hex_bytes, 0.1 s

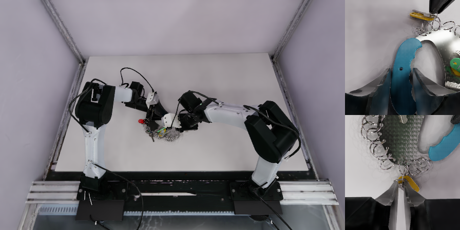R 34 813 389, -47 88 6, -21 -18 96, 3. L -62 833 470, 95 22 -20, -19 -5 -98, 28. Camera 853, -3 87 49, 100 3 0

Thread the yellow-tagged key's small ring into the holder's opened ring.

80A80D8007F18087F9FFF800800800800800800FFF
